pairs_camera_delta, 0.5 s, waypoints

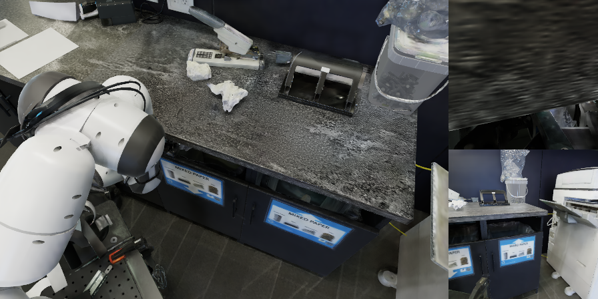R -182 -40 1099, 56 -35 75, 80 48 -37, 31. Camera 749, 1 -58 -81

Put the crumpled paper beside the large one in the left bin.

position x=+3 y=-5 z=+3 rotation rx=+2.8 ry=-0.2 rz=-0.5 grip=+56
